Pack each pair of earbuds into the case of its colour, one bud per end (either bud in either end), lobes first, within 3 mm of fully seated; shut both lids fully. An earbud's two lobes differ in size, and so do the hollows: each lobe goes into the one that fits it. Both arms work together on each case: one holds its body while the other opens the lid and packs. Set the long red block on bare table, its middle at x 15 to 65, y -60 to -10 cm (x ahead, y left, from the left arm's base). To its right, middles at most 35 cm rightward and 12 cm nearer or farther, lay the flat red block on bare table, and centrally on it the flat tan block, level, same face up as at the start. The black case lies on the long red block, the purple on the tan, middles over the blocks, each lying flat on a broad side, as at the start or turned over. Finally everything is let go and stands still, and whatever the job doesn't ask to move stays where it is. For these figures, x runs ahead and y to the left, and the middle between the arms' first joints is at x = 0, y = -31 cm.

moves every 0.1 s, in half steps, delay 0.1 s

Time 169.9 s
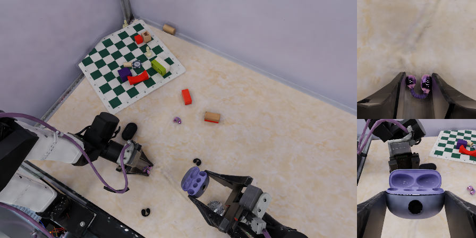C566 R511635268419488557557501582065 L479684285588535468466499406029

L506436506
L518418511505502497490
L524418507501506502490
L525424504499506503490
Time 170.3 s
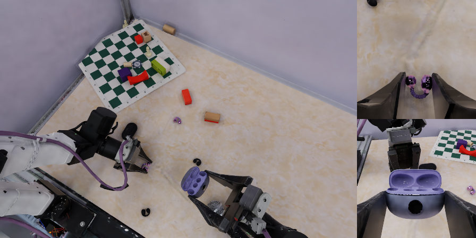C566 R511635268419488557557501582065 L479676286587538470468499405029

L540418505502512508490
L546424500502514512490
L557420500504516516490
L546438500504512511490
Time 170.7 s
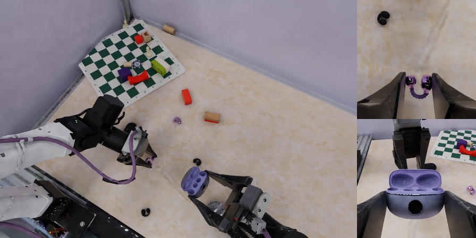C566 R511635268419488557557501582065 L484664288584543466463499407029

L538442490503512514490
L534444483503512517490
L543426478506516519490
L538434486507514512490
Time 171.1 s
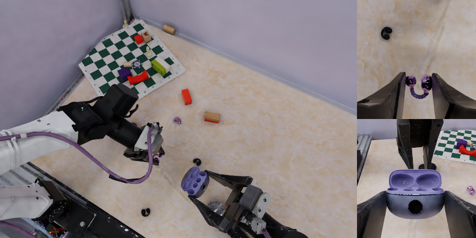C566 R511635268419488557557501582065 L490654287577551463458498409029

L528436480507514512490
L518442471506514515490
L522426462510518517490
L524434468510518510490
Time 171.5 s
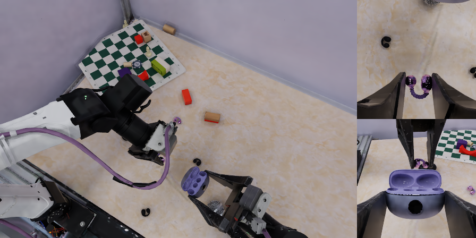C566 R511635268419488557557501582065 L494644284570560461453497412029

L517436465510516510490
L511442462509514511490
L514430455510516513490
L518438462508514507490
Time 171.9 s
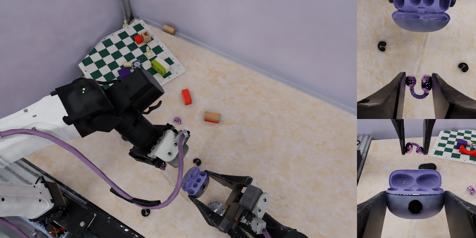C566 R511635268419488557557501582065 L496634279562567459446498416029

L528446464505510504490
L534460467502504503490
L547460465
L549460468501502497490
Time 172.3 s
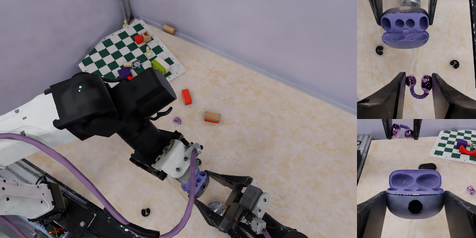C566 R511635268419488557557501582065 L498626273556572458441498419029

L546474476
L544486480497498495490
L543496483496498493490
L544496485497498490490
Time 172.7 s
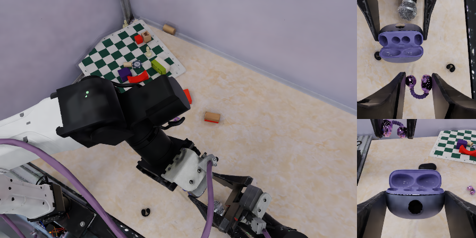C566 R511635268419488557557501582065 L501624269553574458441497419029

L548494487498500488490
L549494489499500487490
L550496488499500487490
L549496489499500487490
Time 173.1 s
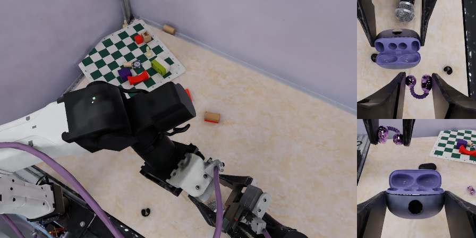C566 R511635268419488557557501582065 L502624267552574458441496419029

L546494493498500485490
L541492495498500485490
L537494497498500485490
L535494497498502488490
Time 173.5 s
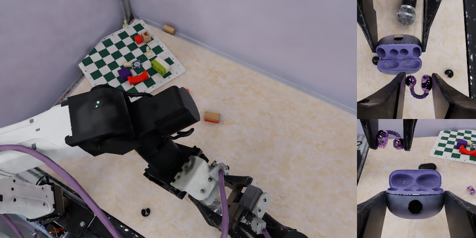C566 R511635268419488557557501582065 L504625266553574459442497419029

L532496496498502488490
L532496496498502488490
L529494495498502488490
L523496496497502490490
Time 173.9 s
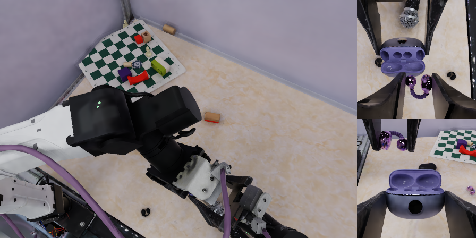C566 R511635268419488557557501582065 L506624267555573460442498418029

L516500496497502495490
L509502495
L503500494
L499500494
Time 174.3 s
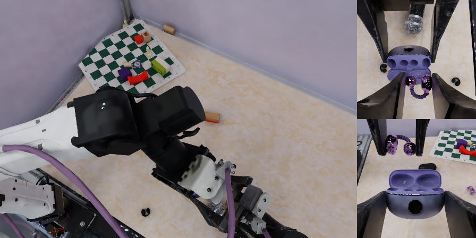C566 R511635268419488557557501582065 L509624267557571459442500419029

L495498496
L496498497
hold
hold
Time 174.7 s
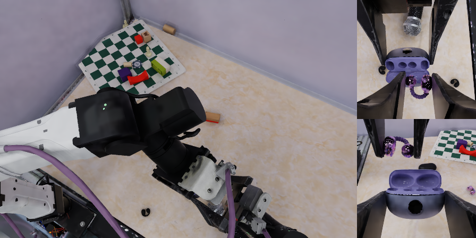C566 R511635268419488557557501582065 L509624266557571458441499419029

hold
hold
hold
hold
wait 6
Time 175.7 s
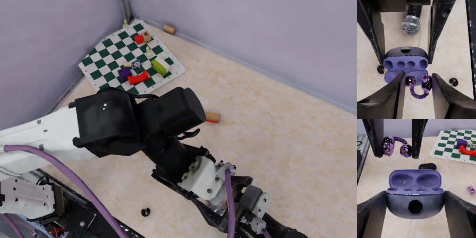C566 R511635268419488557557501582065 L508624266556571458441499419029

L504510500500500496490
L508520498
L510526497499500494490
L511520496498500492490
L514510497499500489490
L516504496499500487490
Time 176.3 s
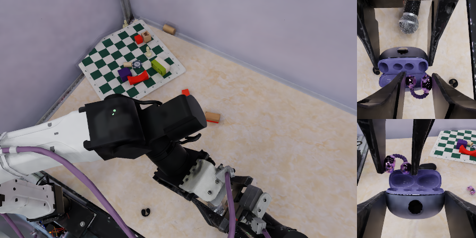C566 R511635268419488557557501582065 L508630265555572457442496419029

L513498495499500487490
L512500493500500488490
L512500493500500488490
L513500495500500491490
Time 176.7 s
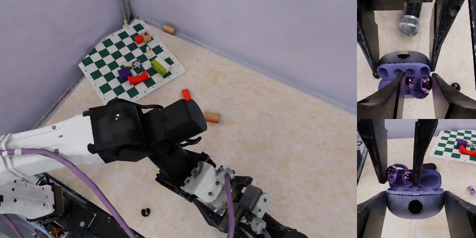C566 R511635268419488557557501582065 L510632265556571457441497419029

L510498497501500493490
L509494500501500493490
L506494499501500493490
L504494500501500493490
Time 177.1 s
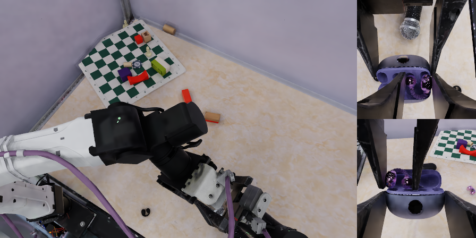C566 R511635268419488557557501582065 L510633264557570457441498419029

L504494500
L504494500
L502494499
L502492499
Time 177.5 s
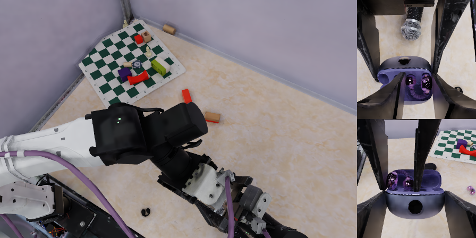C566 R511635268419488557557501582065 L511633264558569457441499419029

L500494500
hold
hold
hold
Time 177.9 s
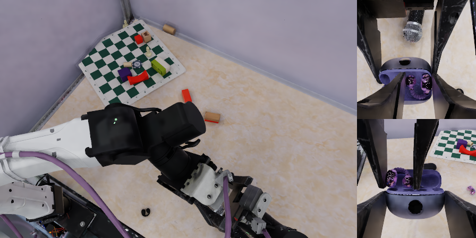C566 R511635268419488557557501582065 L511632264559568457441500419029

hold
L500502500499500503514
L500502500499500503506
L500502500499500503505
hold
